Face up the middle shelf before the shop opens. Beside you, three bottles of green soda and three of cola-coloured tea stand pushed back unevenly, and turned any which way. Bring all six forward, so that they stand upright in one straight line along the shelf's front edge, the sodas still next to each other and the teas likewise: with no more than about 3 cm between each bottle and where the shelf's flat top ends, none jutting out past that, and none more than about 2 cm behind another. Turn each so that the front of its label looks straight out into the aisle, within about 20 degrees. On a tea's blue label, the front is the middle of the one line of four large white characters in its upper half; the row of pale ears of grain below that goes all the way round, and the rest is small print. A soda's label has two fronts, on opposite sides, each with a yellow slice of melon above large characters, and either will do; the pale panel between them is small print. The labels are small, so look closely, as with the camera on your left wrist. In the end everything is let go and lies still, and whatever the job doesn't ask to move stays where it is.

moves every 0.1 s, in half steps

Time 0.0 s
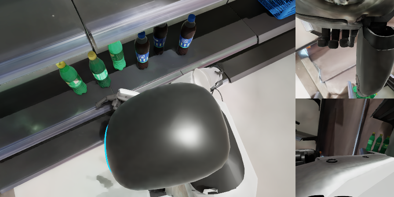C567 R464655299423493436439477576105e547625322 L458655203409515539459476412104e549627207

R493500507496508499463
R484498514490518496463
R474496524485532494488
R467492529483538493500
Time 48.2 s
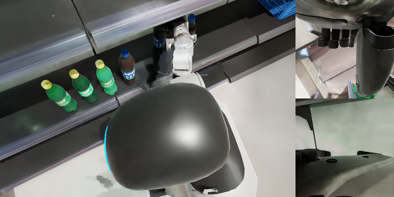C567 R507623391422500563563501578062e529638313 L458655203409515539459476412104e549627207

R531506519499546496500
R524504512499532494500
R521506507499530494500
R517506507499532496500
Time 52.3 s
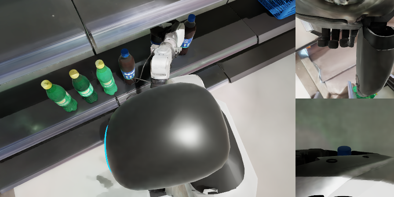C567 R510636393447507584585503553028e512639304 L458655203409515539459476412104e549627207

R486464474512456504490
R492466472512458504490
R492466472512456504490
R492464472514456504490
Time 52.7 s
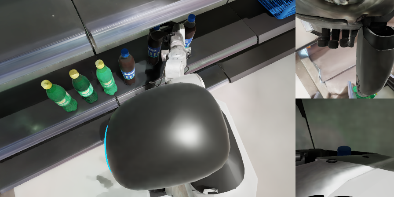C567 R508637388428507569570506571028e522641302 L458655203409515539459476412104e549627207

R492460474515456504490
R494460475516456502490
R496466473514456502490
R496470471512458502490
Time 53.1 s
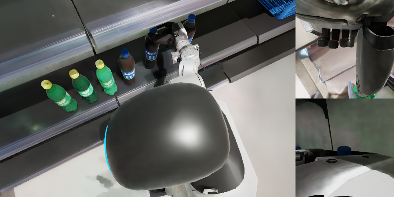C567 R505636382410503544544507590028e533639300 L458655203409515539459476412104e549627207

R498470473512458504490
R498470473512458504490
R498472473510456504490
R500474472510458504490
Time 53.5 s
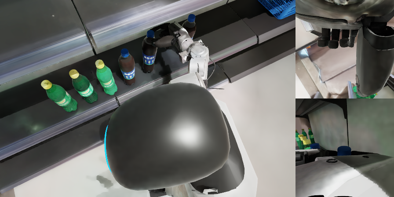C567 R502635376402502518518507598028e540637302 L458655203409515539459476412104e549627207

R500476472510458504490
R500476476512460504490
R501474480511464506490
R504474485509472505490
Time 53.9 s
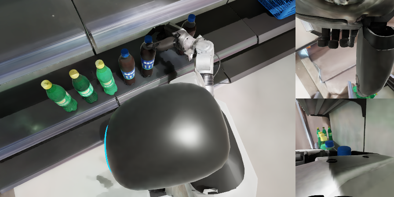C567 R500636371400501493493507600028e545634305 L458655203409515539459476412104e549627207

R509472495509486505490
R510472498509488505490
R510472498509488505490
R509470495511484506490
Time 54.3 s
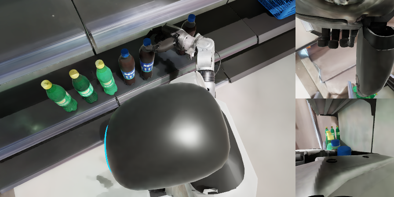C567 R499637368401501483483507598028e546633307 L458655203409515539459476412104e549627207

R509472493509484505490
R510470498509488507490
R515468504509496507490
R517466511509502507490
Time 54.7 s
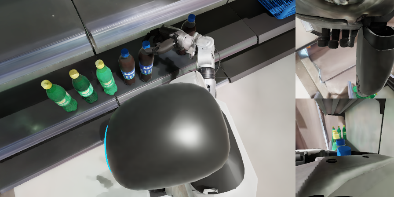C567 R498638366404501474474507596028e546632309 L458655203409515539459476412104e549627207

R516466513511504508490
R516466513511504508490
R516466513509504507490
R513472510507504505490
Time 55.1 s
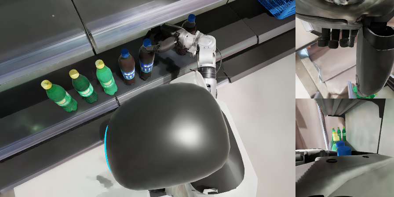C567 R499635367403499474474504596028e547632310 L458655203409515539459476412104e549627207

R509482507506504503490
R506492503
R502496500
hold
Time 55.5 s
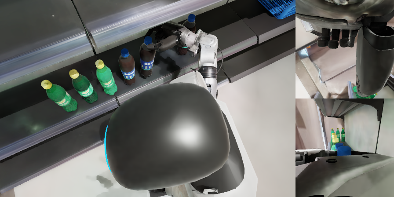C567 R500633367403499475475502597028e547632310 L458655203409515539459476412104e549627207

hold
hold
hold
R507508507
R514514512
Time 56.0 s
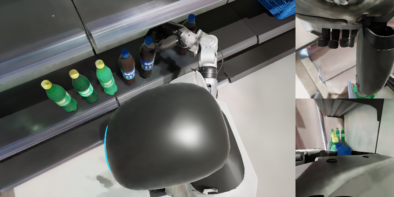C567 R501634368403499476476502597028e547632310 L458655203409515539459476412104e549627207

R515520510
R507522505
R500514500500498498531
R498510500500498498531
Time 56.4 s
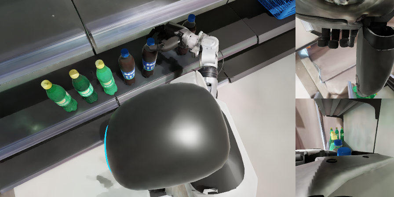C567 R502636369403498476476502597032e547632310 L458655203409515539459476412104e549627207

R496506499500498498519
R500510498496498497506
R500512498
R500512498
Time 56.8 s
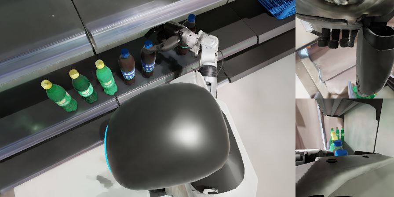C567 R502636369403499475475500597048e547632311 L458655203409515539459476412104e549627207

R500512498
R514504502496510497517
R529496509497518495517
R546480517499532494510
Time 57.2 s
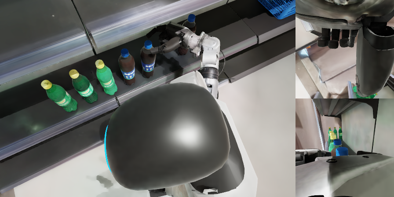C567 R504636369402499479479503598060e547632309 L458655203409515539459476412104e549627207

R557472523501540492505
R565468526501544492500
R565466526501544492500
R568468531499546492500
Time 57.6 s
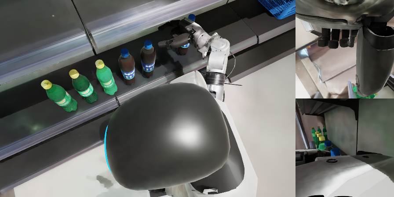C567 R513632373400503503503503600061e550632304 L458655203409515539459476412104e549627207

R568468533499546492500
R571470539500548490500e521486493
R574474544500548490500e520484501
R571478548497548491500
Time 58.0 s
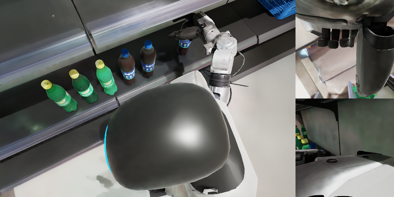C567 R526626381406509532532503595061e553629304 L458655203409515539459476412104e549627207

R569478551497548493500
R567480553499546492500
R565488549499542492500
R556492541499536492500
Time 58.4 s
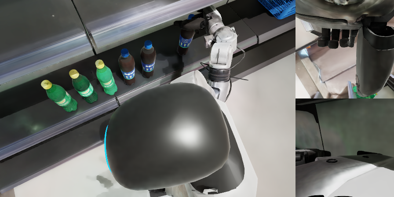C567 R534623389416511552553503585061e553628309 L458655203409515539459476412104e549627207

R551498534499530492500
R546502529497524491500
R539504524497520493500
R533506519497518493500
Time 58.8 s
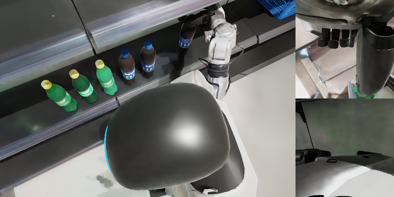C567 R538622394422513561562503578061e553627312 L458655203409515539459476412104e549627207

R532506517499516494500
R530504515499514494500
R528504515499514496500
R526504514499514496500
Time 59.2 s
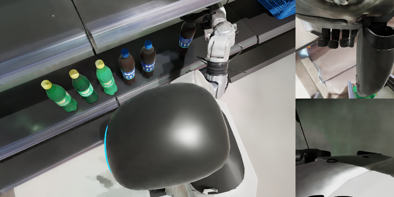C567 R541623396426514565566503575061e552627313 L458655203409515539459476412104e549627207

R526504514499514494500
R521504509499510494500
R517504505501506496500
R516502502501506496500
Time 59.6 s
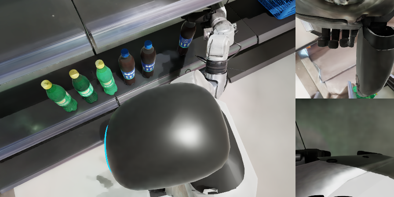C567 R542623397428515567568503573061e552627314 L458655203409515539459476412104e549627207

R514500502501506496500
R516498501501506496500
R514498502501506496500
R510498502
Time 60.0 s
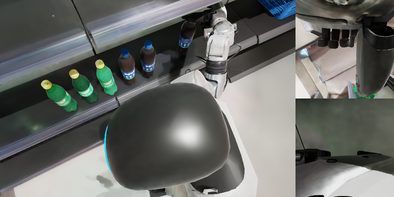C567 R543624397429516568570502572062e552627314 L458655203409515539459476412104e549627207

R508498501
R504498501
hold
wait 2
R508526511498504498500
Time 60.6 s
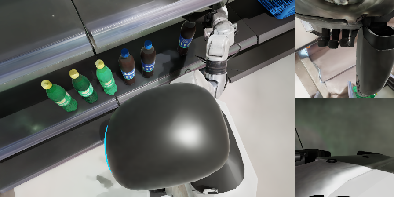C567 R544624398430516570571501571062e551627314 L458655203409515539459476412104e549627207

R515554523498508498500
R511554520498508500500
R504554513496506499500
R501552508
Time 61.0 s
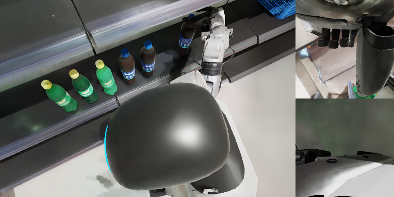C567 R546632401434517573574502567062e548630313 L458655203409515539459476412104e549627207

R497546506
R495532503
R494516501500500498460
R494510501500500500460
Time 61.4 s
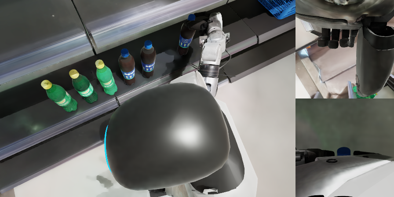C567 R546637401435518573575502566036e546632312 L458655203409515539459476412104e549627207

R492504499500498500471
R492504499500498500486
R492502499500498500486
R492502499500498500486
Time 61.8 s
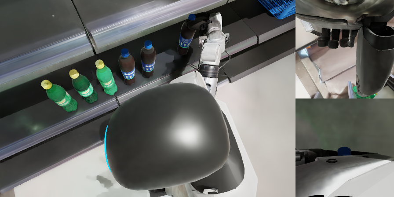C567 R546637401435518574575502566029e546632312 L458655203409515539459476412104e549627207

R494482499
R494462499
R490464496500508502490
R482464497504518501490
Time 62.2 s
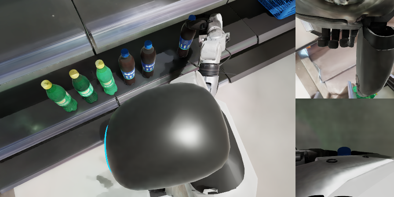C567 R545637400437520575577507563029e545631313 L458655203409515539459476412104e549627207

R476462496509530495490
R473460494509538493490
R476464488509544493490
R478470484509546493490
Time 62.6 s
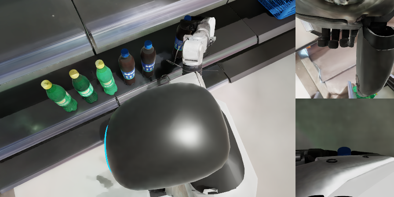C567 R540636397457521588590507543029e533635317 L458655203409515539459476412104e549627207

R479474479507548491490
R477468478510546489490
R477464476510546489490
R478464472508546489490
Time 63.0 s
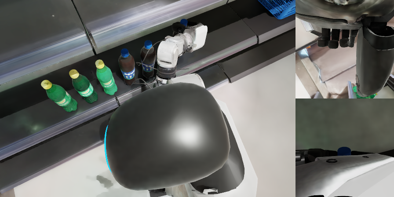C567 R536636392480521596598506519029e515636317 L458655203409515539459476412104e549627207

R474470470506546489490
R466464472508544487490e365450457
R461462476510542487490e378440454
R465460480510538487490
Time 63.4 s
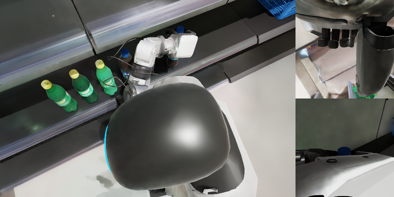C567 R531637383514525596599503485029e490627310 L458655203409515539459476412104e549627207

R472460496512524490490
R471462502513522492490
R465462507515520494490
R460464508517520497490
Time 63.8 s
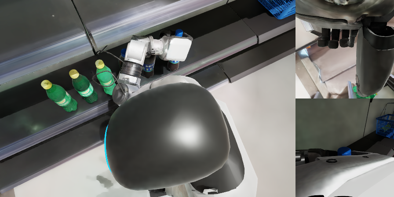C567 R530637380532525591595498468029e483622307 L458655203409515539459476412104e549627207

R468462511517514497490
R470464511514512498490
R468466511514514498490
R466468513514516498490
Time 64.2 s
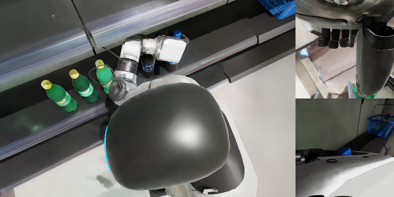C567 R528637378542524588591497458029e482619307 L458655203409515539459476412104e549627207

R466468511514518498490
R466470513512510500490e480460511
R471468516512502500490e483466505
R477468519510496498490
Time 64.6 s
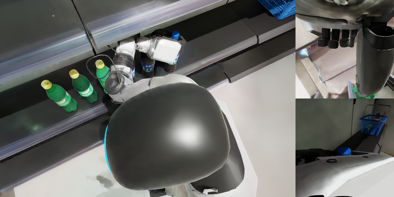C567 R526637377552522583585498448028e479614310 L458655203409515539459476412104e549627207

R479466521511492496490
R479466521510492498490
R477466519510492498490
R481468517510494498490
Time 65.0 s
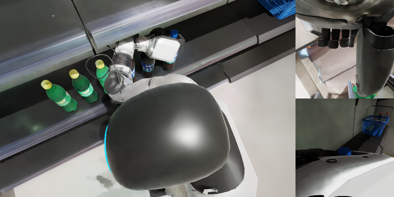C567 R525636378550522584586498449028e479614310 L458655203409515539459476412104e549627207

R490474513509496497490
R497484506
R500490502
R502496500
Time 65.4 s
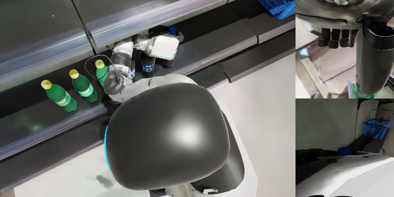C567 R523633380548518586587498451028e479613309 L458655203409515539459476412104e549627207

hold
hold
hold
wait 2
R495506493
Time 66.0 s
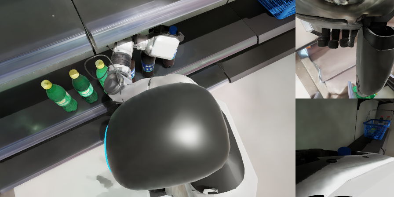C567 R523633380548518586587499451028e479613309 L458655203409515539459476412104e549627207

R490514488
R491520491
R497526493e494490497
R498522498498502502531e494488499
